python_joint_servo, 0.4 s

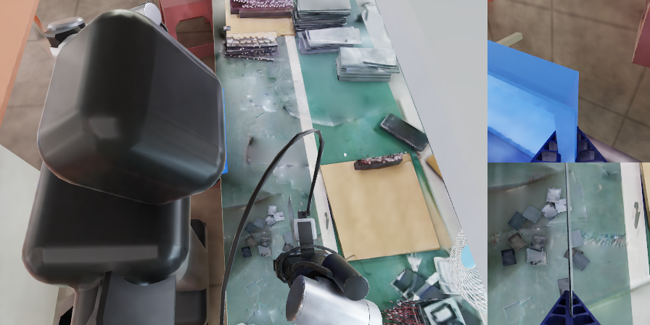R joints -57 -71 51 -127 -89 64 -115, 292 -91 203, 0 50 -86, 100 0 0, 2. L joints 48 38 40 -80 100 86 -34, -12 472 63, 26 -46 -85, -8 87 -49, 11. Camera 158 -204 948, 3 43 -90, 100 -7 0
right.servo_j([-0.994, -1.243, 0.896, -2.218, -1.548, 1.112, -2.004])
right.gripper.move(0.002)
left.servo_j([0.832, 0.660, 0.704, -1.404, 1.745, 1.494, -0.587])
left.gripper.move(0.011)

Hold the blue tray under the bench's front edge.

right.gripper.move(0.000)
left.servo_j([0.870, 0.565, 0.675, -1.348, 1.711, 1.469, -0.441])
left.gripper.move(0.000)
